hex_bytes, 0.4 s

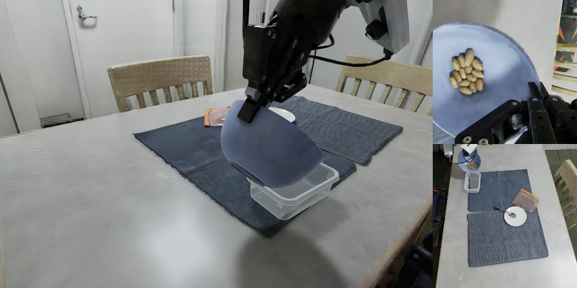R 48 118 313, -44 82 -37, -62 -58 -53, 5. Camera 314, 2 46 89, 100 -5 0

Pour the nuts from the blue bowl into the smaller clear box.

8066F36E547C7F9803FFD
